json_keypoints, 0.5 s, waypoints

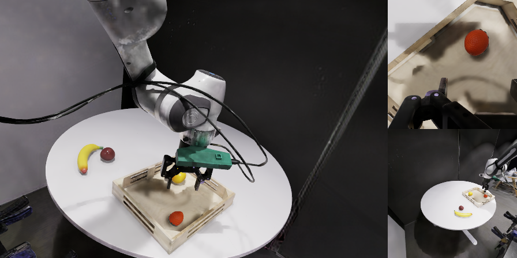R 587 -199 109, -2 1 -100, -72 69 2, 77. Camera 106 -480 578, 77 46 -44, 58 -79 20
{"arm": {"points": [590.0, -200.8, 229.1, 622.2, -233.2, 108.0, 552.2, -165.7, 110.4]}}

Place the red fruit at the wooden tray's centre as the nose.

{"arm": {"points": [552.7, -222.7, 181.8, 593.4, -248.2, 61.6, 510.7, -196.8, 62.1]}}
